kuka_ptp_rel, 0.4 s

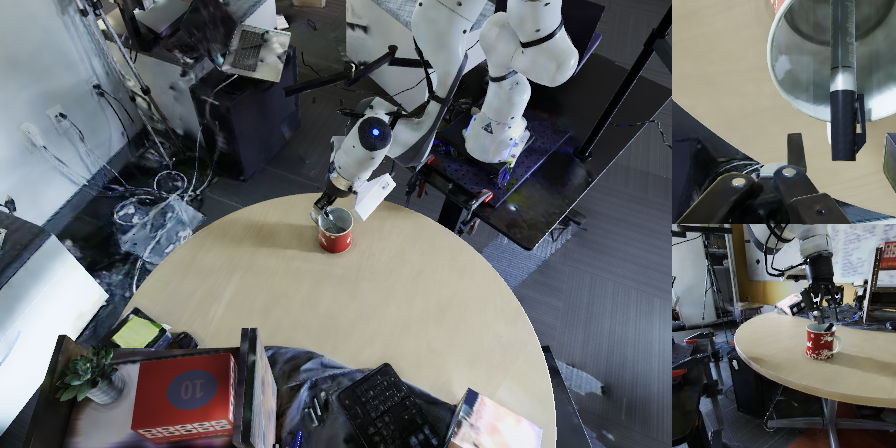R joints -6 21 -6 -127 -38 148 103, 546 -160 128, 3 -36 -93, 99 11 -1, 45. Camera 1058 350 1048, -43 -40 -81, -69 72 2

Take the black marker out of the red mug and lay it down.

PTP_REL {A1 -0.28, A2 1.17, A3 -0.25, A4 0.44, A5 0.12, A6 0.95, A7 0.07}
GRIP(35.7)
